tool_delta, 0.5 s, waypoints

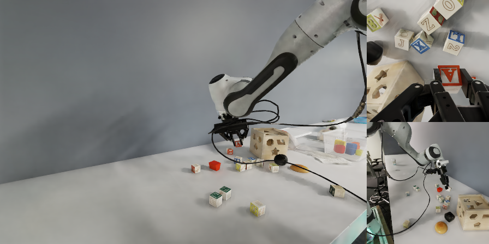R 266 261 826, 40 86 32, -89 28 36, 30. Camera 372, 0 19 98, 100 -1 0

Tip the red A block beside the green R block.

R635527428513542443470
